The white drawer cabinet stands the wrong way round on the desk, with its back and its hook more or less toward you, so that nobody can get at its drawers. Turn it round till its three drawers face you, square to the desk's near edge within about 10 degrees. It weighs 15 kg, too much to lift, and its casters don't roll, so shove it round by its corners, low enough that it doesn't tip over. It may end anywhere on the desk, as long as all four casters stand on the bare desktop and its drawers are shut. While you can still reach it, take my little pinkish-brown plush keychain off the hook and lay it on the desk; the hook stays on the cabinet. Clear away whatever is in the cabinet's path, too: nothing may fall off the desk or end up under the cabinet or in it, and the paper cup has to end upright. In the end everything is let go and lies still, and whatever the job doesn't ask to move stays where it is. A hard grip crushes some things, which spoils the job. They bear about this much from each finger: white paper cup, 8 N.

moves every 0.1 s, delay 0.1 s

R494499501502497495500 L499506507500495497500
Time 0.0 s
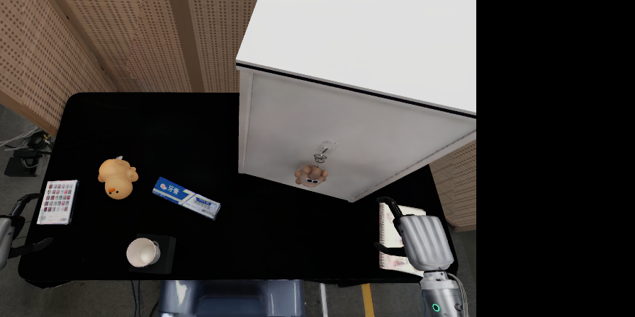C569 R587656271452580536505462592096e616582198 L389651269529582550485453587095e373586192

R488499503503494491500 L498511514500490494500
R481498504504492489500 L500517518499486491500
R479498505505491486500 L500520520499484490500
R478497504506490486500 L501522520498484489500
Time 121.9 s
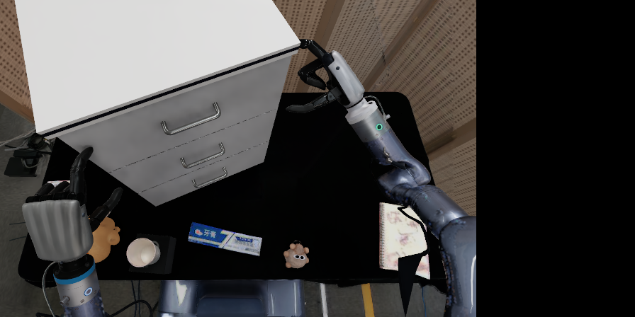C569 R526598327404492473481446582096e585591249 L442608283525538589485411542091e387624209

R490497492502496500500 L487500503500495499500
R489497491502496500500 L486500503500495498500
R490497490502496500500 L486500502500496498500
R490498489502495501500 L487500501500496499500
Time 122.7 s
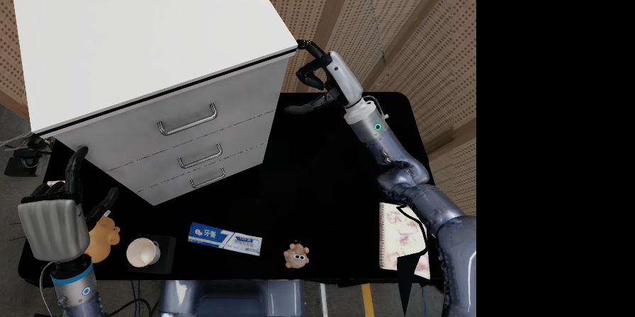C569 R525598326404492472480445581096e584592249 L440608283524537590484411542091e387624208

R487498483502493500500 L482500501500495498500
R487498483502493500500 L482500501500495498500
R487499483503493500500 L483501501500495499500
R487499483503494500500 L484501501500495499500
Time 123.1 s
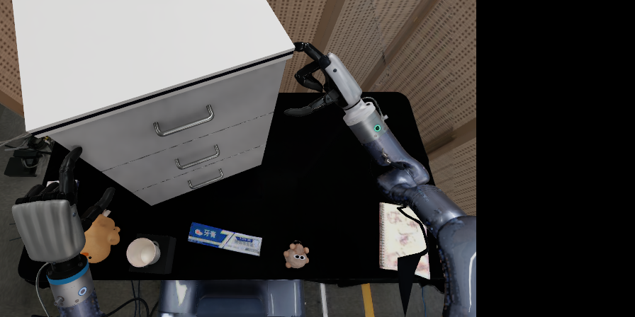C569 R524598325405492470479445581096e584592249 L438608283522537590482411541091e386624207

R487499482502494500500 L484501501499495499500
R487498482502493500500 L485501501499495499500
R487499483502493500500 L486501501500496499500
R487499483502493500500 L487501501500496499500
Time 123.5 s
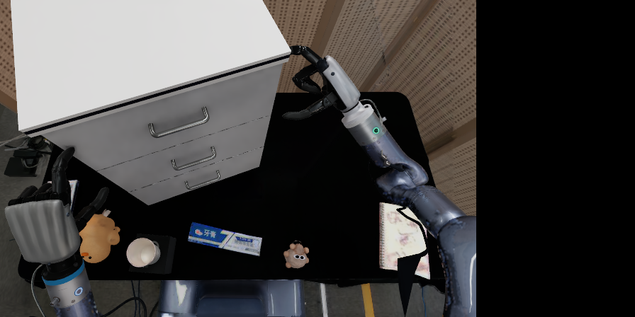C569 R523598323406492468477444580096e584592249 L435608283520537591481411541091e386623206

R486499482502493501500 L486501501500496499500
R486499482503493501500 L486501501500496499500
R485499481503493500500 L486501501500496499500
R486499482502493500500 L487501501499496499500
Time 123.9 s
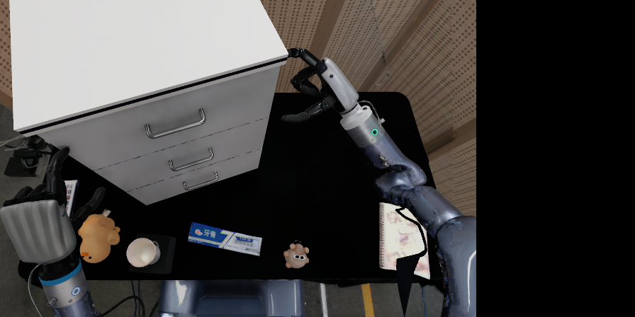C569 R522598321406492466476443579096e584592249 L433608283519537591480411540091e385623206

R486499481502492500500 L487501501499496499500
R485499481502492500500 L488501501500496499500
R485499481502493500500 L488501501500496499500
R485499481502493500500 L488501501500497499500
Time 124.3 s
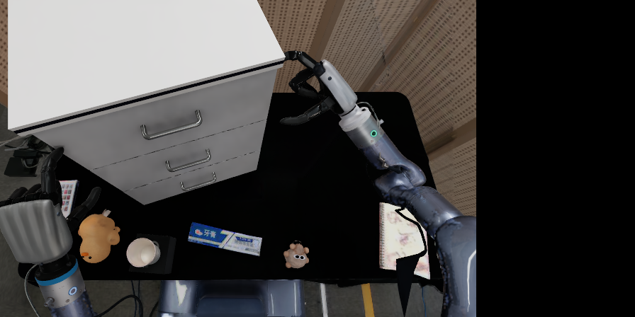C569 R521598320407492464475443578096e584592249 L431608283517537591479411540091e385622205

R485499481502492500500 L488501501500497499500
R485499481503492500500 L489501501499497500500
R484500481503492500500 L489501501499497500500
R484500480502492501500 L489502501500497499500
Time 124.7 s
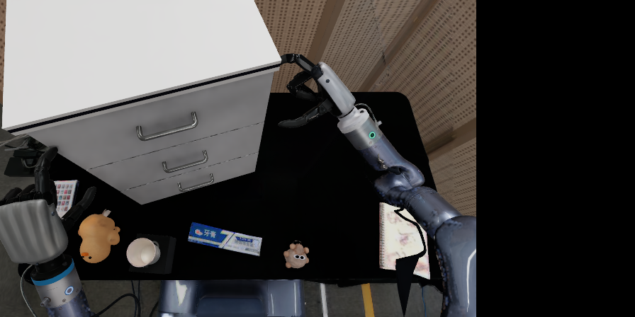C569 R520599318408493462473442577096e584592249 L428608283515537592478411540091e384622204

R484500480502492500500 L490502501500497499500
R484499480502492500500 L490501501499497499500
R484499480502492500500 L490501501
R484500480502492500500 L490502502500497500500
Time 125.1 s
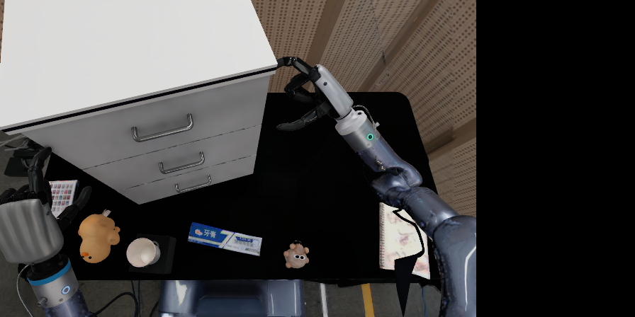C569 R519599317408492460472441576096e584593249 L426608283514537592476411539091e384621204

R484500480502493500500 L491502502
R484500481502493500500 L492501501
R484499481502492500500 L493501501
R484500482502492500500 L494501501499498500500
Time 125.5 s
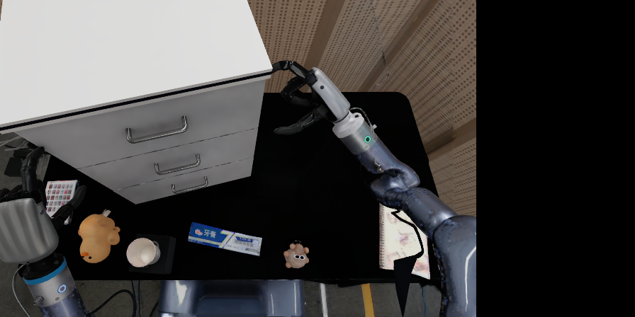C569 R518599315409493459471441575096e584593249 L423608283512537592475411539091e383620203

R484500482502492500500 L494501501
R484500482502493500500 L495501501
R485500483502493500500 L497501501
R487500484501494500500
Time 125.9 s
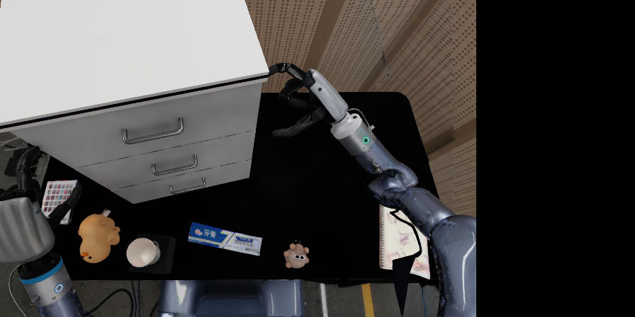C569 R517599313410493457470440574095e583593249 L421608283511537592474411539091e383620203

R487500486501494500500
R488500486501494500500
R488500487501494500500 L502501501
R488500487501494500500 L502501501
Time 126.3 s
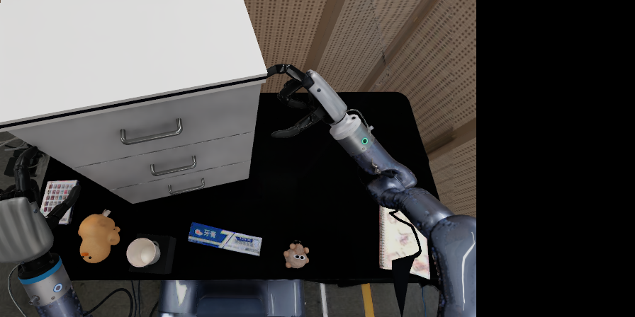C569 R516599313410492456469440574095e583593249 L421608283510537592474411539091e383620203

R488500487502494499500 L502501501
R488500487502495499500 L502501501
R488500487501495500500 L502501501
R488500486501494500500 L502501501
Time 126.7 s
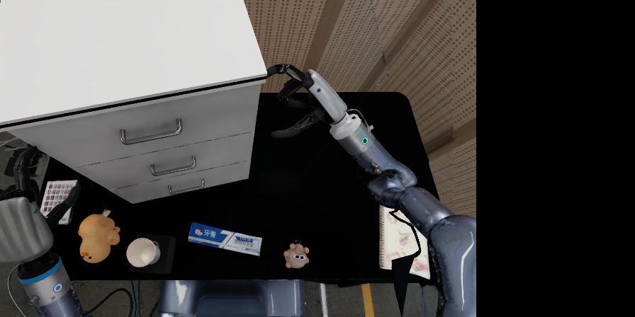C569 R516599313410493456469439573095e583593250 L420608283510537592474411539091e383620203

R489500487501494500500 L502501501
R489500487501495500500 L502501501
R489500487501495499500 L502501501
R489500487501494499500 L502501501
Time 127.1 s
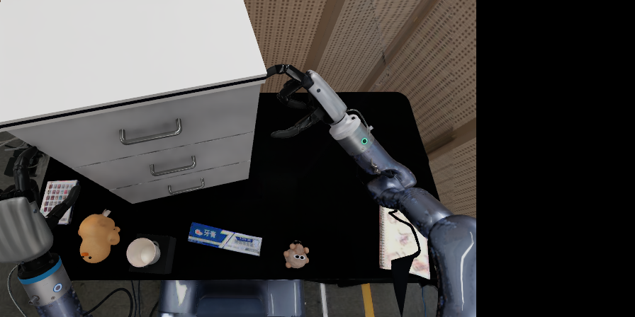C569 R516599313410492456469439573095e583593250 L420608283510537592474412539091e383620203

R489500487501494500500 L502501501
R489500487501495500500 L502501501
R488500487501495500500 L503501501
R489500487501495500500 L503501501
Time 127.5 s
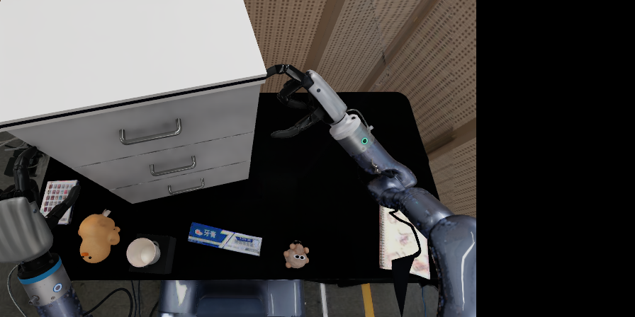C569 R516599313410493456469440573095e583593250 L420608283510537592474412538091e383620203

R489500487501495500500 L503501501
R489500487501494500500 L503501501
R489500487501494499500 L503501501
R489500488501495499500 L503501501
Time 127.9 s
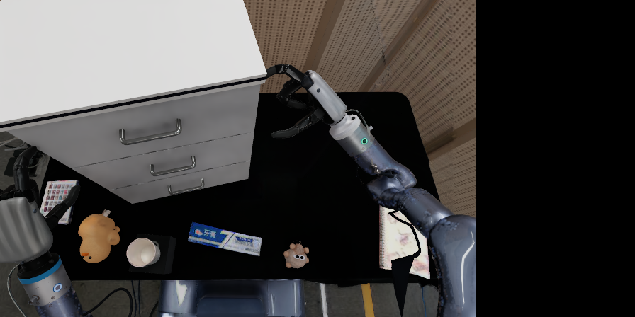C569 R516599313410492456469440574095e583593249 L420608283510537592474411538091e383620203

R489500488501495499500 L503501501
R489500487501495500500 L505501495
R489500487501495500500 L508501490500501499500
R489500488501495500500 L519500493500503495500
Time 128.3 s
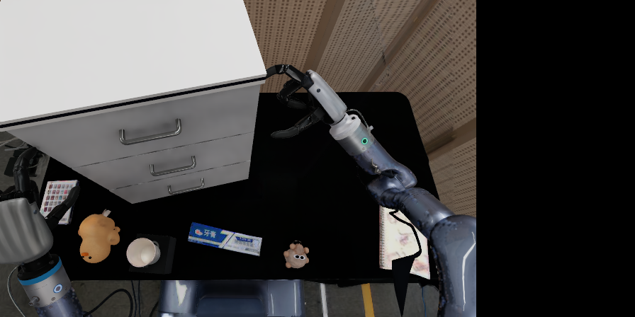C569 R516599313410492456469440574095e583593249 L421608282509537592474411538091e383621203

R489500488501494500500 L526500498500505493500
R489500488501494500500 L522500500500505495500
R489500488502495499500 L519500501500504496500
R489500487501495499500 L520500503500504495500
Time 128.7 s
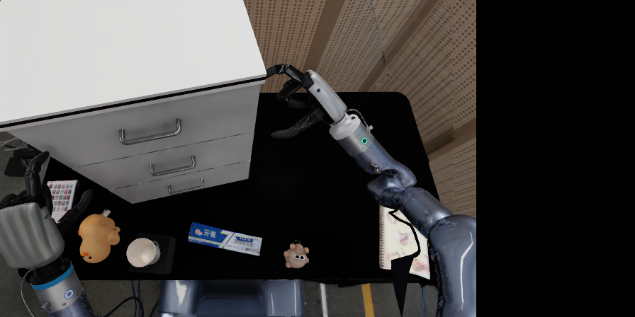C569 R516599313411492456469440573095e583593250 L427609281515537592469414540091e387626204

R489500487501495500500 L520500503500504495500
R489500487501495500500 L513499502501503498500
R489500488501495500500 L507499504
R489500488501495500500 L504499506
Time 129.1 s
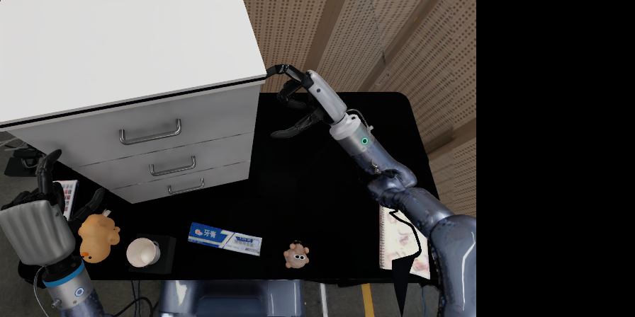C569 R516599313410493456469440573095e583593249 L431609283519536591465415540091e390629206

R489500487501495500500 L504499505
R489500487501495500500 L504499505
R489500488501494500500 L503500506
R489500488501494500500 L502502506499501501500
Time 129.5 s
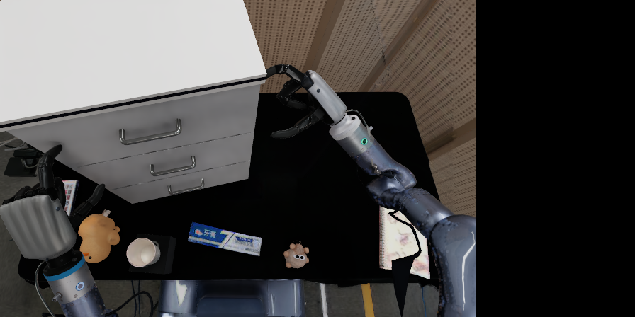C569 R516599313410492456469440574095e583593249 L431609285519536591465415540091e390628207

R489500487501495499500 L502503505
R489500487501495499500 L502502504
R490500488501495500500 L503502504
R490500489501495500500 L505502503
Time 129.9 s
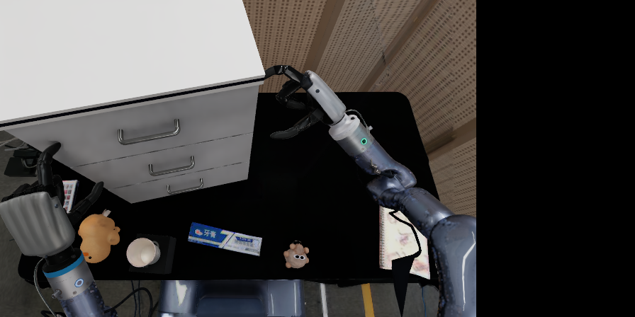C569 R516599312411493456469440573095e583593250 L430609286519535592465415540091e389628207

R491500489501495500500 L505502503
R491500489501496500500 L505502503
R491500489501496500500 L505502503
R491500489501495500500 L505502503
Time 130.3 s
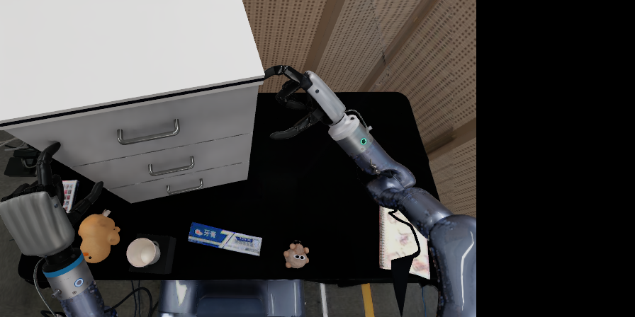C569 R516599312411492456469439573095e583593250 L430609286519535592465415540091e389628207

R491500489501495499500 L505502503
R491500489501496499500 L505502503
R491500489501496500500 L505502503
R491500490501495500500 L506502503
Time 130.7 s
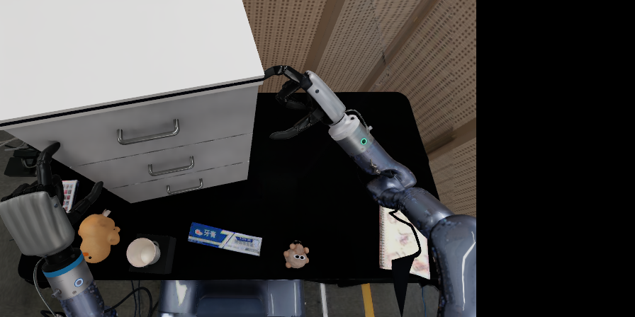C569 R515599312411493456468439573095e583593250 L430609286519535592465415540091e389628207

R491500490501495500500 L506502502
R491500490501496500500 L506502502
R491500490501496500500 L506502503
R491500490501496500500 L506502503
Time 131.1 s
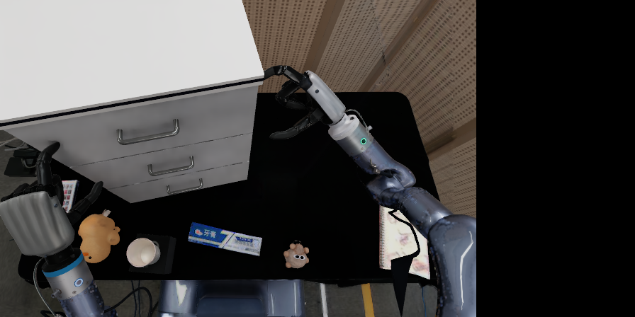C569 R515599312411493455468439573095e583593250 L430609286519535592465415540091e389628207

R491499491501496499500 L502502502499500500500
R491499492501496499500 L499503502
R491498493502496500500 L496503502499499500500
R492498494502497500500 L493503502499498500500
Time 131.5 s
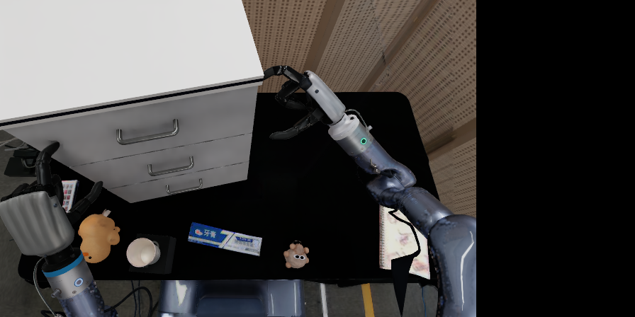C569 R515599312411493455468439573095e583593250 L429609286519535592464416540091e389628207

R491498494501497500500 L492503502499497500500
R491498494501497500500 L491503502499497500500
R491498493501496500500 L491503502499497500500
R490498492501496500500 L491503501499497500500
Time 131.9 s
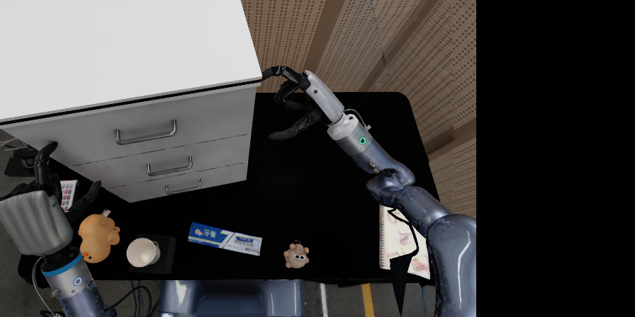C569 R515599312411494454467439572095e582594250 L428609286518535592464416540091e389628207

R489498490501496500500 L489503501498497500500
R489499489501496500500 L489503502498497500500
R488499489502495500500 L489503502499497500500
R488499488502495500500 L490503502
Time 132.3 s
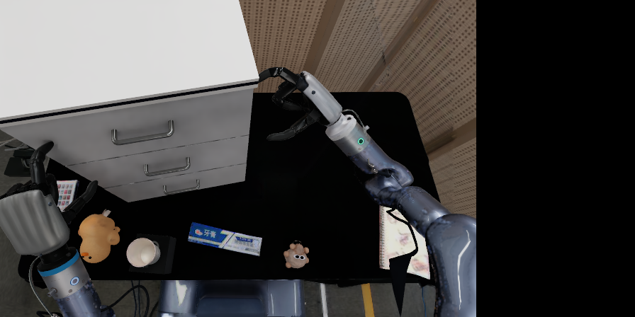C569 R514599311412494453467438571095e582593250 L427609286516536592464416540091e388627206

R488499487501495500500 L490503502
R488499487501494500500 L490503501499497499500
R488499487501494500500 L490503501499497499500
R487499486502494500500 L490503501499497499500
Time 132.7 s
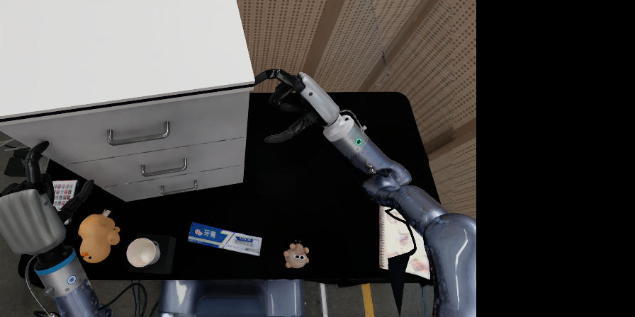C569 R513599310413494452465438570094e581594250 L424610286515536592463416539091e388626206

R487500486502494500500 L490502502499497500500
R487500485502494500500 L490502502
R487500485501494500500 L491502502
R487500485501494500500 L492502502499498499500
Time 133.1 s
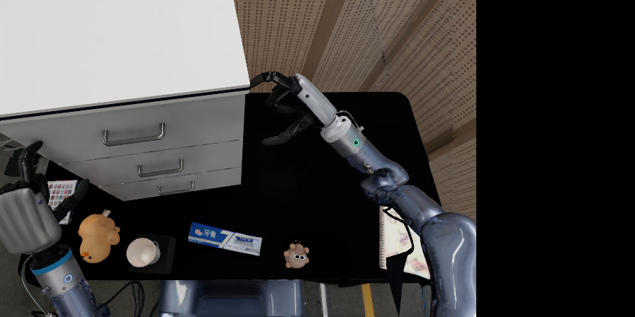C569 R511599308414495450464437569094e581594251 L422610287513536592462416539091e387626205

R487500485501494500500 L492502502
R487500485501494500500 L493502502499498500500
R486500485501494500500 L493502502
R486500484502494500500 L493502502499498500500
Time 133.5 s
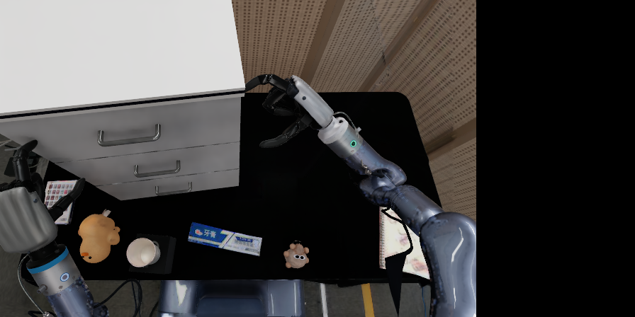C569 R510599307414495449463437568094e580594251 L420610287512537592460417538091e387625205

R500500500500500500500 L500500500500500500500
R500500500500500500500
R503500502 L506500499
R503500502 L506500499
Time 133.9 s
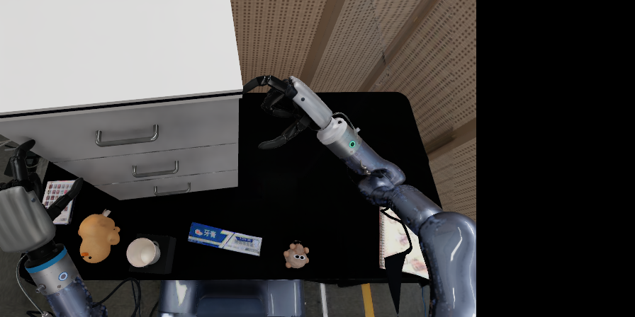C569 R510598306415495448462436567094e580594251 L419610287511537592460417538091e387625205

R502500502 L506499499
L505499500
L505499500
L504500500
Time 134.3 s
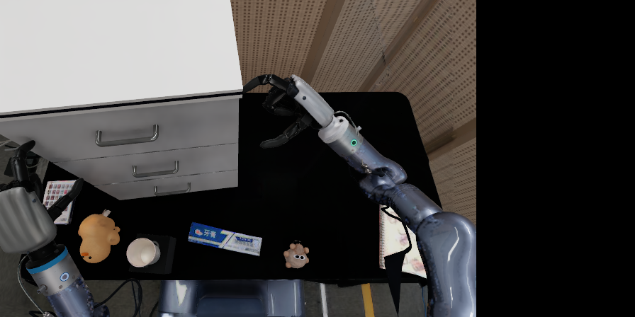C569 R510598307415495448462436567094e580595251 L419610287510537592460417538091e387626205

R498502500 L504500500
R496505500499499499500 L504500500
R496503498 L501501501
R497501498 L499502501499499500500
R495501497500498500500 L497503501
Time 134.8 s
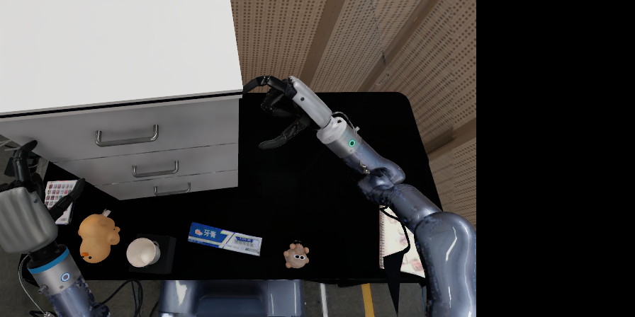C569 R509599307415495447462436567094e579595251 L420610287511537592460417538091e387626205

R494501496 L497502501
R494501495 L496501501499499500500
R493501494 L495501501
R492501493500497499500 L494501501
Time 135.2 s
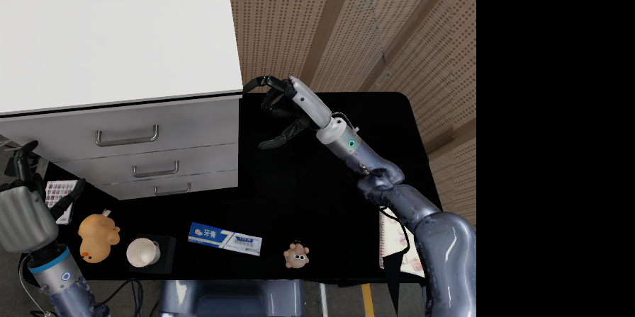C569 R509599307415495448462436567094e579595251 L420611287511538592460417539091e387626205

R491501492500496499500 L493501502
R490501491501496499500 L492501502499497500500
R489501491501495499500 L491501502499497500500
R489501490501495499500 L491501502
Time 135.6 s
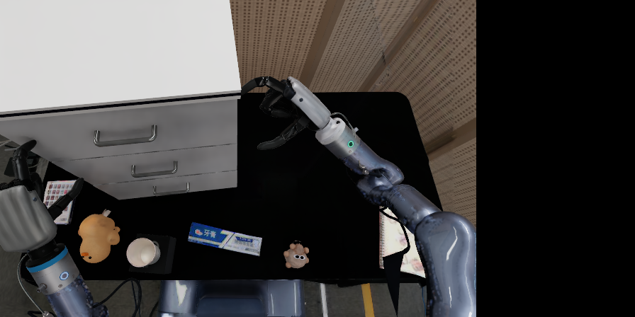C569 R509599306415495447462436567094e579595251 L419611287510538592460417539091e387625204

R488501489501495499500 L490501502499497499500
R488501488501495499500 L490501502499497500500
R500500500500500500500 L500500500500500500500
R500500500500500500500
